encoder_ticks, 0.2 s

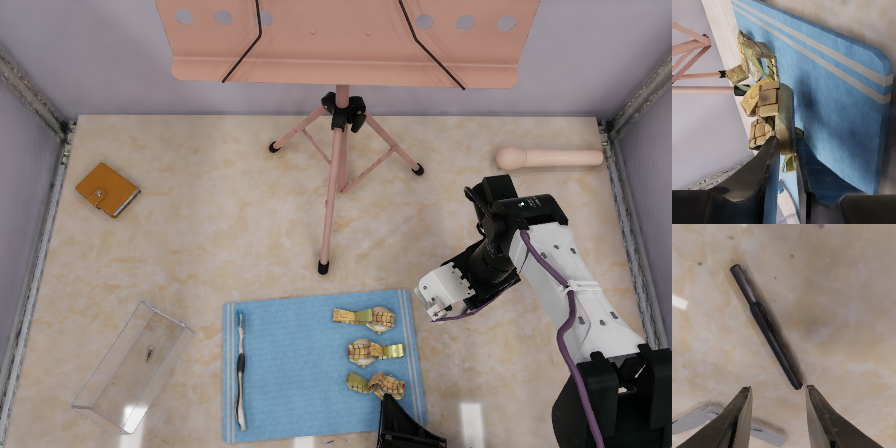R joints 8 121 100 -73 -8 -113, 399 -250 79, -10 14 -98, 86 52 -1, 35. L joints -84 129 72 -3 -60 35, 199 -93 36, 89 -16 -43, -42 9 -90, 10. Camera 148 -6 929, 38 0 -92, 0 -100 -1
2143,3427,3186,1212,1953,760,35,1095,3515,2867,2011,1363,2447,10

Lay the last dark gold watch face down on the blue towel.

2143,3427,3186,1212,1953,760,36,1094,3515,2869,2002,1364,2444,24
